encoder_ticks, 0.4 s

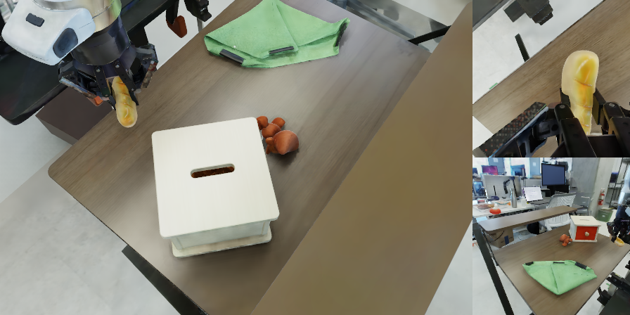R joints -14 26 -2 -140 0 168 17, 458 -130 74, 0 -1 -100, 53 85 0, 27. Camera 816 -264 542, -30 33 -89, 74 67 0
1890,2342,2025,456,2050,3954,2238,27

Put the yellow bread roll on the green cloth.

1892,2343,2024,462,2051,3943,2237,27
